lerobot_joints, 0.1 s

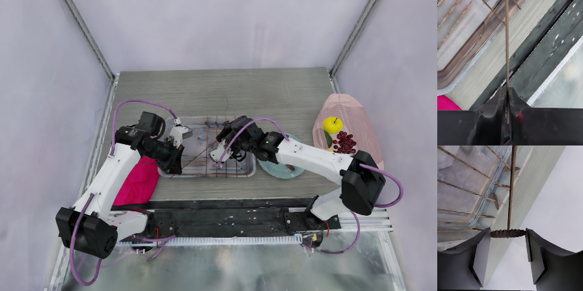R joints 48 85 59 -15 4 -86, 313 -17 168, 54 52 -66, 48 45 75, 45. L joints -18 69 63 -68 32 21, 170 167 172, 5 -58 -81, -70 -60 38, 2. Camera -154 37 941, 47 -1 -88, -5 -100 -1
{"right_j1.pos": 48.5, "right_j2.pos": 84.7, "right_j3.pos": 59.1, "right_j4.pos": -15.4, "right_j5.pos": 3.6, "right_j6.pos": -86.2, "right_grip.pos": 53, "left_j1.pos": -18.2, "left_j2.pos": 69.1, "left_j3.pos": 62.8, "left_j4.pos": -67.9, "left_j5.pos": 32.1, "left_j6.pos": 20.9, "left_grip.pos": 2}

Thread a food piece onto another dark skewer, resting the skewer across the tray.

{"right_j1.pos": 50.5, "right_j2.pos": 85.2, "right_j3.pos": 59.4, "right_j4.pos": -15.4, "right_j5.pos": 5.9, "right_j6.pos": -84.0, "right_grip.pos": 51, "left_j1.pos": -18.4, "left_j2.pos": 69.2, "left_j3.pos": 62.8, "left_j4.pos": -67.8, "left_j5.pos": 32.0, "left_j6.pos": 21.0, "left_grip.pos": 0}
